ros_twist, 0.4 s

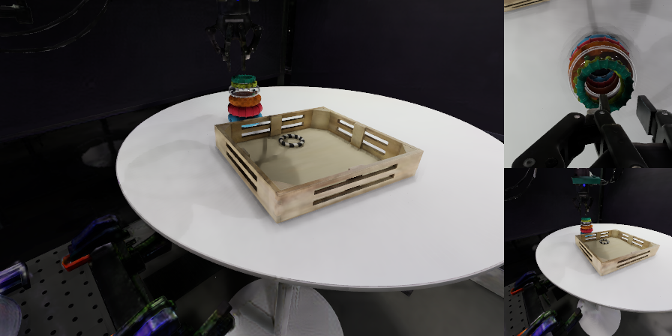R 603 217 151, 2 0 -100, -87 50 -2, 34. Camera 177 -329 267, 56 64 -52, 75 -66 -1

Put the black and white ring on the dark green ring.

twist: {linear: {x: 0.015, y: -0.213, z: -0.065}, angular: {x: 0.00, y: 0.01, z: -0.01}}
gripper: {position: 0.054}
